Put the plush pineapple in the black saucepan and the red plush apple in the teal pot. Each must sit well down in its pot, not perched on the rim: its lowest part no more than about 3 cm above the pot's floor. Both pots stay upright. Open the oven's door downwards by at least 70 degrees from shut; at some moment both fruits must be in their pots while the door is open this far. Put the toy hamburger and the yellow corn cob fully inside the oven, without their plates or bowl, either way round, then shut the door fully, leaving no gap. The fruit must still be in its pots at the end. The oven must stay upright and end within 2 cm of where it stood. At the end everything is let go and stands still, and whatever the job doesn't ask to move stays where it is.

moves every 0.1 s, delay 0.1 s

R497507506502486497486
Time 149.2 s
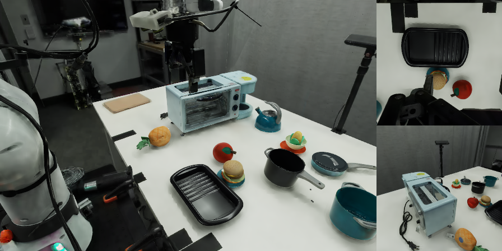C530 R495550382497600499447499585084e398464317

R493514513504471493486
R483526523505455491489
R473533528504445491500
R466537529503440490500
R464539529502437489500
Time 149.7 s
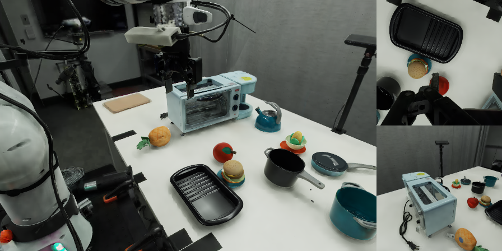C530 R491557391502600502416501555070e398465314

R464539529501436488500
R465539530500436488500
R466539531499436488500
R467539532498436487500
R468540533497436487500
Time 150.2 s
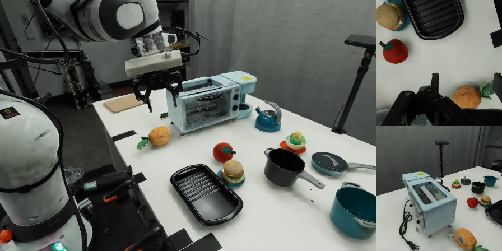C530 R477573404512599507403514478070e403465309

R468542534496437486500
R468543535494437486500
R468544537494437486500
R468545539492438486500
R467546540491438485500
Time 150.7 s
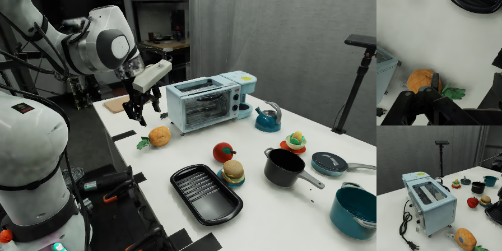C530 R464588416522596515453524415070e412462317

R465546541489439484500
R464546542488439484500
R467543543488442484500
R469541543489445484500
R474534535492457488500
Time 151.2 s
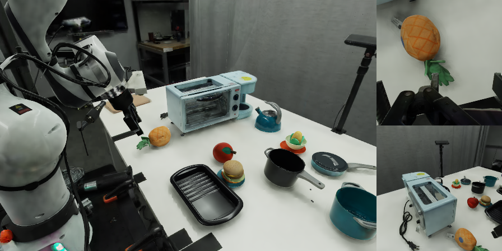C530 R449604428530593521532510406070e418461338

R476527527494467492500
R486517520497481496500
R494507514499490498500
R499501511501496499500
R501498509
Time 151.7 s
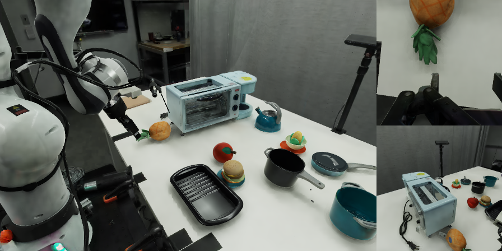C530 R442613434530592524563499423070e424464352

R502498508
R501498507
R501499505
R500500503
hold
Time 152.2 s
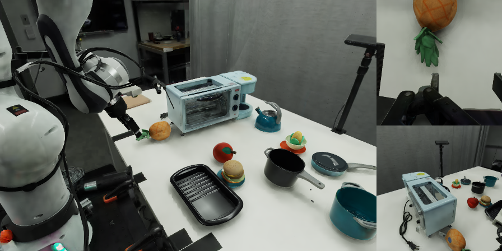C530 R442612436531592525564500424070e425464352

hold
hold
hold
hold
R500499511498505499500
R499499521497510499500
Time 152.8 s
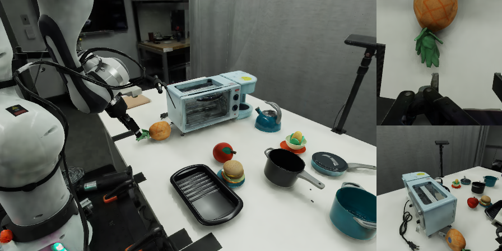C530 R442612436531592525564500423070e425464353

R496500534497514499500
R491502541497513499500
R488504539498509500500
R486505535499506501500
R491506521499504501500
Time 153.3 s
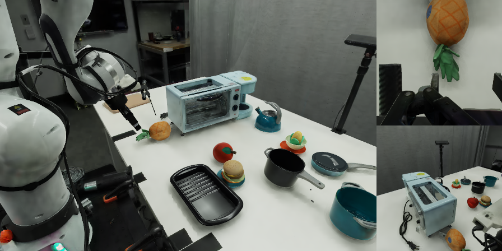C530 R440611449534591521553500415070e426466359

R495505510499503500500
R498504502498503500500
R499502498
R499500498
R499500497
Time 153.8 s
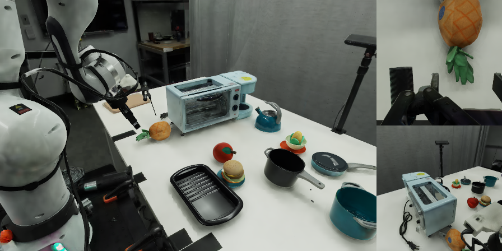C530 R439612453534592521551501414070e427468363

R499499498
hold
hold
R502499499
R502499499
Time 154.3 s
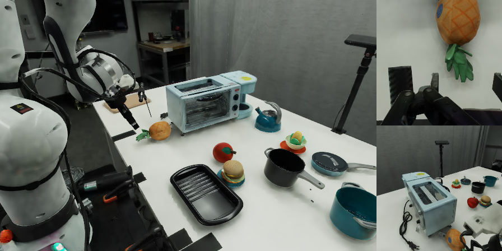C530 R438613453534592519549500413070e426468363

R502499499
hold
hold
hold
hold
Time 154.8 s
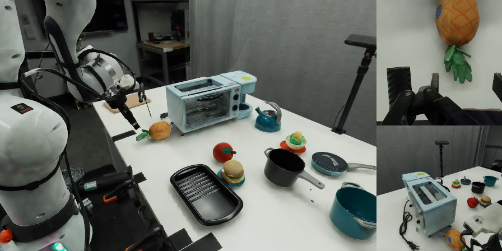C530 R438613452535592519549499413070e427468364

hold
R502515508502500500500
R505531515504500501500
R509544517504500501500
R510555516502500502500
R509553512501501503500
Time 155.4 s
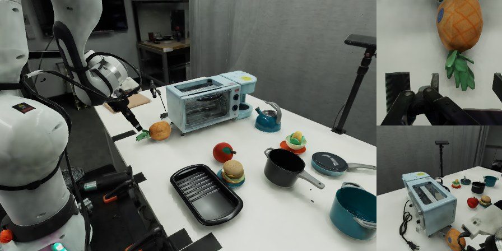C530 R441617454536591521550500414070e429471368

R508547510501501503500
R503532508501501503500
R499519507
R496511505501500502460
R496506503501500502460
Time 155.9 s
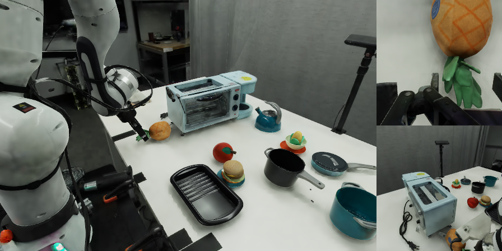C530 R445629455536591519550498413069e434478378

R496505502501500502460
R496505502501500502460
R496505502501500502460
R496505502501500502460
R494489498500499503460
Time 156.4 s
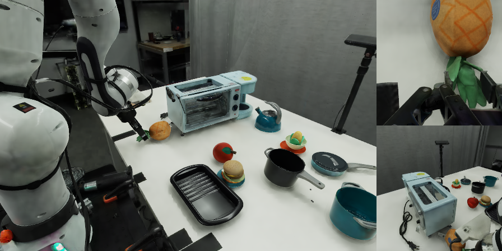C530 R445630455536591519550498413040e434478377

R491472493499499504461
R498455487502503510461
R508442479506508514490
R519437469509514517490
R526445465510514515490
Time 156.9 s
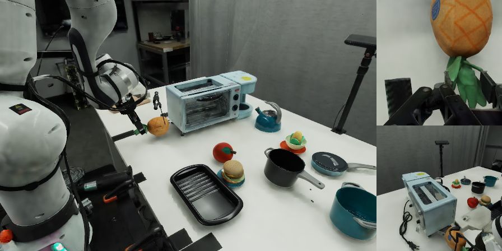C530 R444620456525595520545507411039e433473371

R533440457513520519490
R532439456515523525490
R532433455517528533490e447476423
R540424450521534540490e449479414
R547413444525541547490e452482404
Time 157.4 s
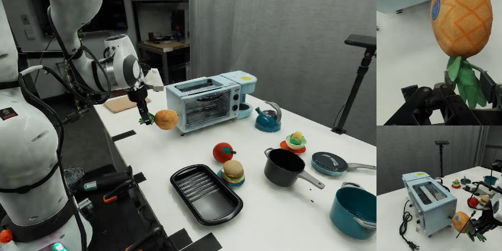C530 R454605450512596525524522405039e427465354

R555406437527545554490e458485402
R558399435531548560490e465489404
R561399439533547563490e479492417
R564401446535544561490e493496437
R572413456531536553490e512499466
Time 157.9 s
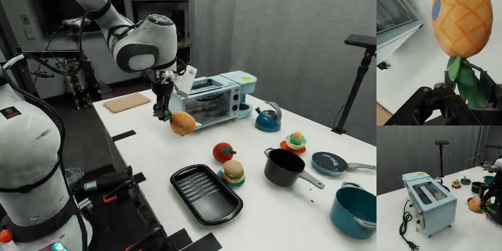C530 R475588431486592537469531410039e422461338

R579434462522527542490
R577466467511517534490
R574490474504512532490
R578506477500509531490
R584513477498508529490
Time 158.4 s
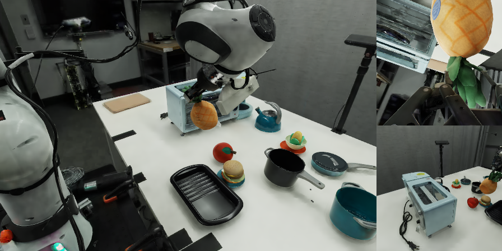C530 R504565413464564568426525437039e431463332

R589517478498506525490
R591518478498504522490
R592520480498502518490
R592522482498501515490
R591524485498499511490
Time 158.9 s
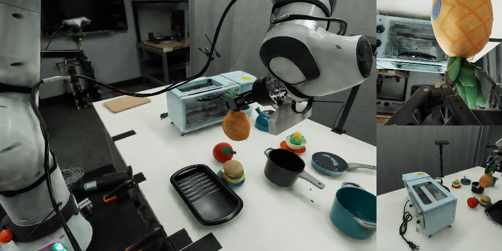C530 R535569403456554572417506445039e460476347

R590526487498498508490
R582525490499497506490
R574523491499497505490
R557519493500498504490
R544516493500500502490
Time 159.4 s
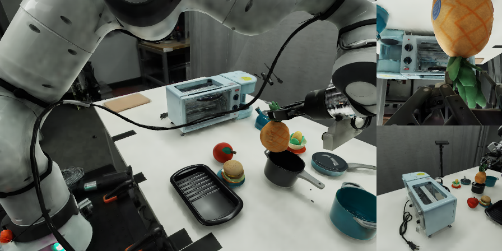C530 R565577398455553572416501446039e484499349

R526509495
R514502497
R506497498501500504490
R503496499501500504490
R501496498501501504490
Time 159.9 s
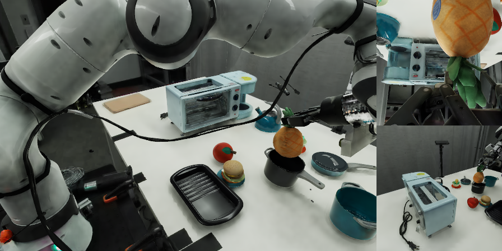C530 R574581397455555571416502446039e491511346

R500497497502501504490
R500499497502501504490
R501500497
R501500499
hold
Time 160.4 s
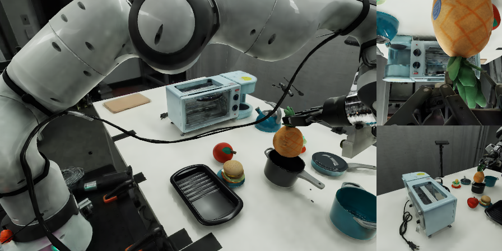C530 R574580396454552572416500446039e492512345

R499499502
R499499502
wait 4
R500504499493501497490
R501507498487503494490
R503523499487503493490
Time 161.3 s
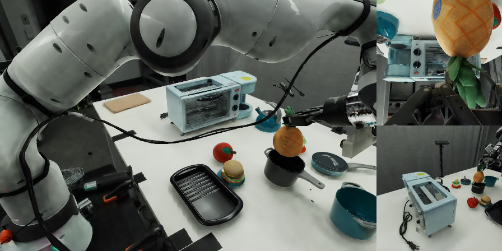C530 R575580397454553572415499447039e492513345

R502536501490502493490
R499540499494501496490
R498542495497501497490
R498540492498500497490
R499538492499500497490
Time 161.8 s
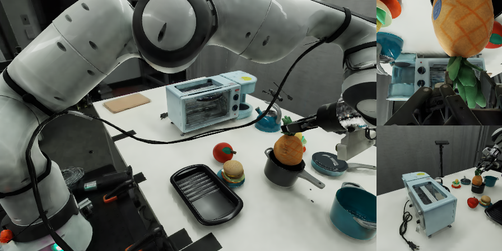C530 R576592399458561568414497449039e491514349

R499533494499499497490
R499530496
R498521497499499498490
R498513497
R498507497499499499490
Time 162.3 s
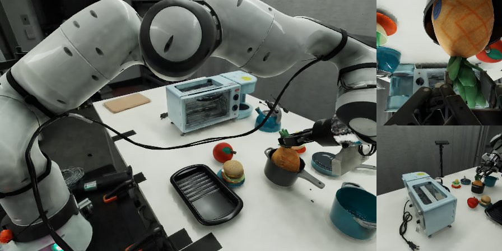C530 R575601398457561567414496449039e492517350

R497504497
R497504497499499499534
R497504497499499499534
R497504497499499499534
R497504497499499499526
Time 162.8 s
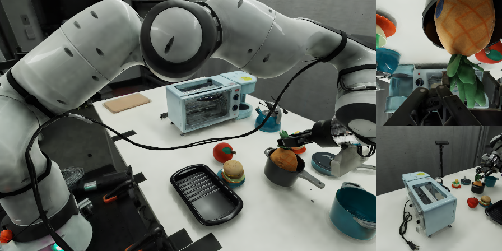C530 R575601398457561567414496449050e493517349

R502493488499498500517
R506483479499497502508
R510471470498498502500
R514463463497500501500
R512466469496503497500
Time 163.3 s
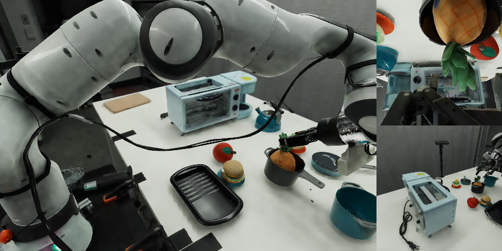C530 R576596393456561566415494448072e493517348

R507471478495505494500
R487475498490505493500
R469479514485505492500
R446482530479505491500
R429483539475506490500e413401538
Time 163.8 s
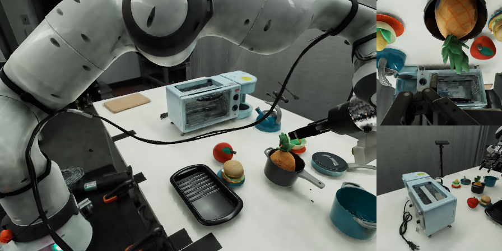C530 R578588389464571561412496452072e487506349

R418487542474507489511e404405527
R409494539475508490511
R408512531476509490510
R415527525476509488500
R429544520476508487500
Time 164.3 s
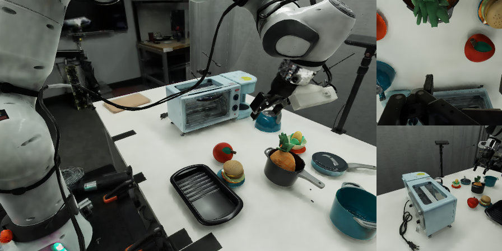C530 R555585409480592534409494460084e460481363

R440555518476508486500
R453557513479508487500
R464555510481507487500
R473543506485505491500
R479534504489503494500
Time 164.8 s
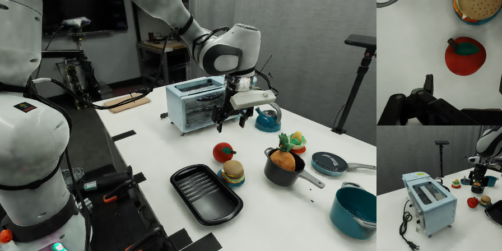C530 R533605420495600507405498468084e446477370

R491519499493502496500e497505509
R500508495496502497500e500501502
R505501493498502497500
R505498494
R504498495
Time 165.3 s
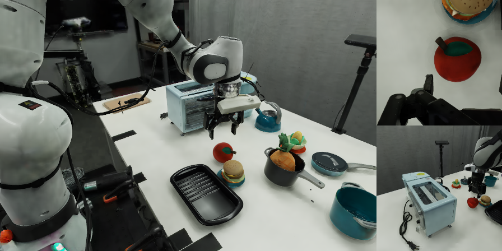C530 R528613422498600499405498469084e444479375

R503498496
R502498497
R500498498
R498498499
R497498500
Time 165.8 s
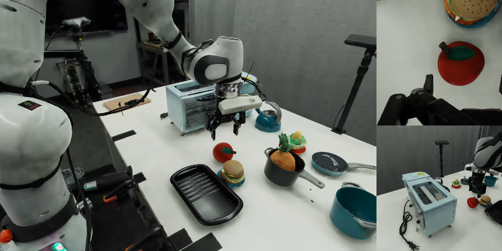C530 R530613420500600498405500470084e444479374

R498498500
R498498500
hold
hold
hold
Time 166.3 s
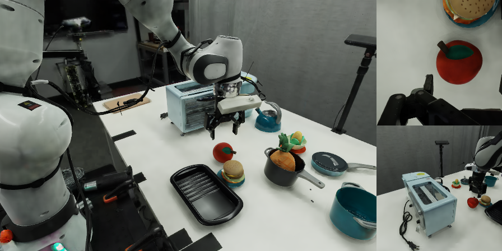C530 R529612420500600499404500470084e444479374

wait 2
R505514503502499499500
R509526506503498498500
R508538505503498498500
R507546503
R505546501
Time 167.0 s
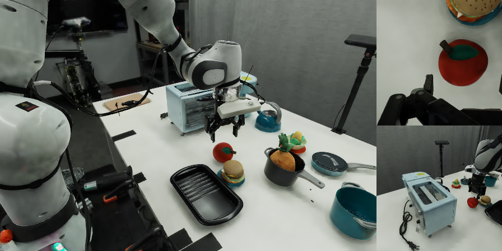C530 R530617421502600501405502470084e446480375

R505542501
R505535501500499500500
R505530502
R505521503500499501500
R506514503
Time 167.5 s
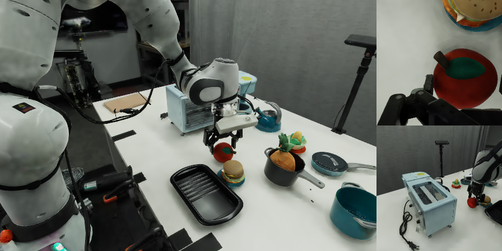C530 R529629420502600500404502471084e449485379

R505509503499499502500
R504508502
R504508502499499502460
R504508502499499502460
R504508502499499502460
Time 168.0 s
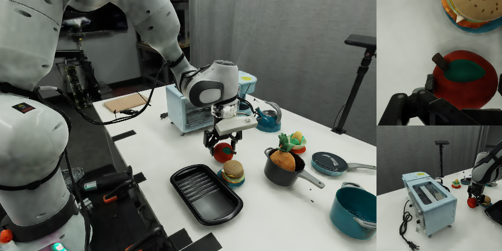C530 R529629420502600500404502471076e450486380

R501509500499499503460
R496494497497500504460
R491477494496501505460
R490457487497508503460
R490441482498515501490
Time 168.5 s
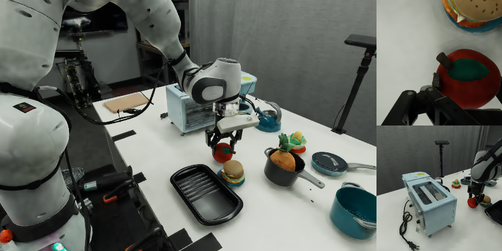C530 R529627419499600498404499471067e449485379

R491430471500524499490
R489426461501530500490e474451438
R498437453502534501490e483459440
R507449450503536502490
R526467446502537502490
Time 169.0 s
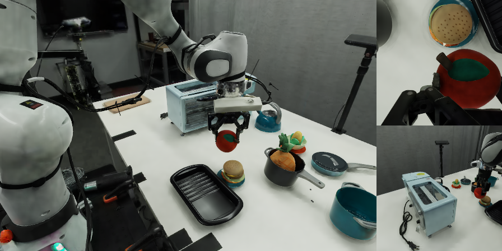C530 R531606408499600497400499503067e443475368

R542481444501537501490
R554491442500537500490
R562495445500537500490
R568498447499537500490
R571499448498537500490
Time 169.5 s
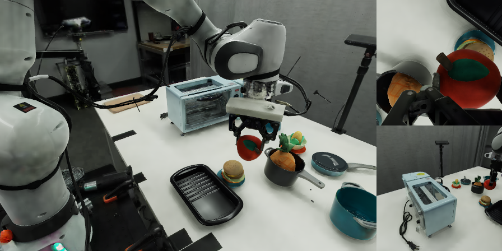C530 R546599385497600501412497548067e448473361

R574501449497537500490e546534516
R575503450497537501490e550539513
R579505455497537501490
R582508459498537501490
R586511465497537501490
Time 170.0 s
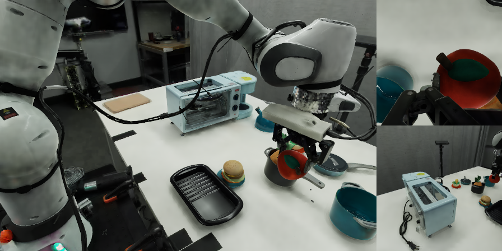C530 R570599362497600501444498583067e463484364

R589514470497536501490
R585516475497533500490
R580516478498530499490
R565514482499523498490
R552511486499517497490
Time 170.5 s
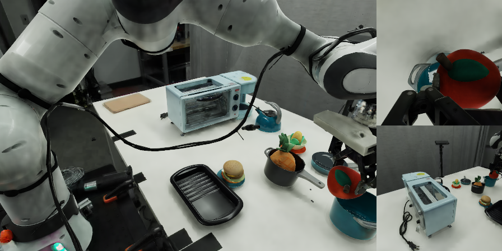C530 R597603348497600500484499599067e482504361

R535506495500510497490
R522501502500505498490
R513498507
R509496509
R507496507
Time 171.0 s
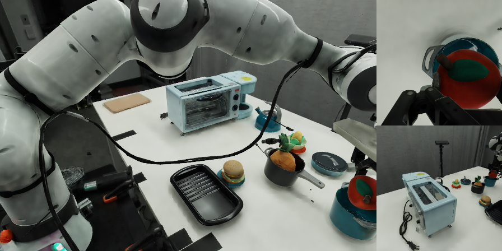C530 R606606344499600499494500600067e489514357

R506497506
R505498503
R503499502
hold
hold
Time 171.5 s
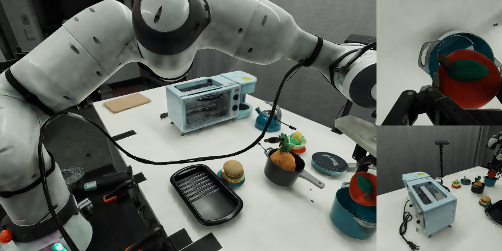C530 R607605346499600500495500600067e490515356

hold
hold
hold
R504514501501500499490
R509529502501500497490
R509537501501500497490
